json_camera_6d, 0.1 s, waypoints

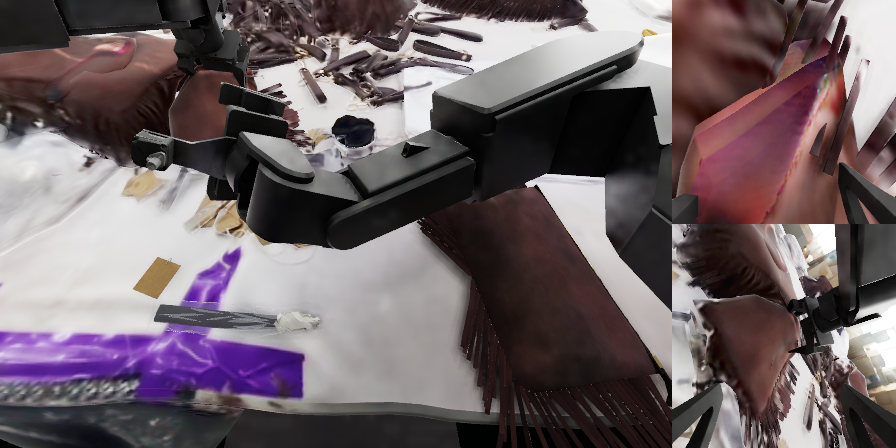R -144 -125 336, -56 -60 57, 36 -80 -49, 85. L -230 -294 527, -7 27 96, 99 10 4, 75. Base. Camera 337, 0 -52 -86
{"right": {"position": [-0.144, -0.125, 0.336], "rotation": [-0.749, 0.063, -0.659, 0.359, -0.797, -0.485], "gripper": 0.085}, "left": {"position": [-0.230, -0.294, 0.527], "rotation": [0.081, -0.957, 0.278, 0.994, 0.096, 0.041], "gripper": 0.075}, "base": [0.000, 0.000, 0.000]}

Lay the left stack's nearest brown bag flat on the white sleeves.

{"right": {"position": [-0.144, -0.122, 0.341], "rotation": [-0.744, 0.067, -0.665, 0.370, -0.787, -0.494], "gripper": 0.085}, "left": {"position": [-0.220, -0.295, 0.520], "rotation": [0.117, -0.940, 0.320, 0.978, 0.165, 0.128], "gripper": 0.070}, "base": [0.000, 0.000, 0.000]}
